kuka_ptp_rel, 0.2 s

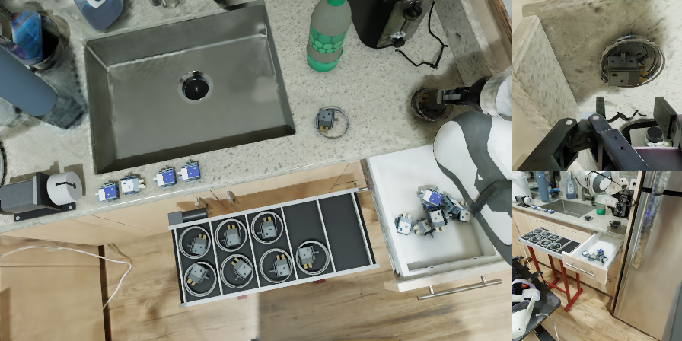R joints -30 37 16 -89 -5 151 -15, 782 -223 118, 46 -3 -89, 4 100 -1, 52. Camera 444 181 850, 26 5 -97, -4 -100 -6

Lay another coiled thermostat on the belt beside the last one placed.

PTP_REL {A1 0.52, A2 0.02, A3 -0.58, A4 0.14, A5 0.70, A6 -0.02, A7 -0.44}
GRIP(51.3)
